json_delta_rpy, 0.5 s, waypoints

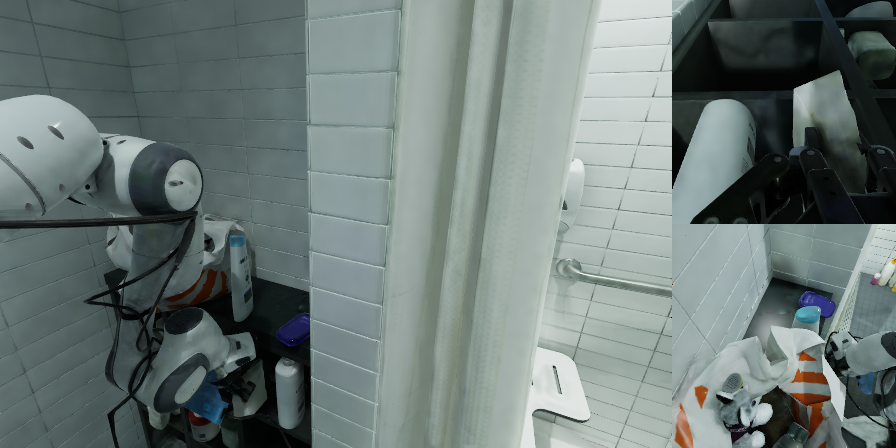R 519 -62 -188, 37 -7 -93, 23 97 2, 22. Camera -66 -422 502, 93 19 -33, 20 -98 1

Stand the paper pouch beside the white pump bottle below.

{"arm": {"position": {"x": 28.1, "y": -8.7, "z": -25.4}, "rotation": {"roll": -1.6, "pitch": -3.5, "yaw": -0.8}, "grip": 0.00}}
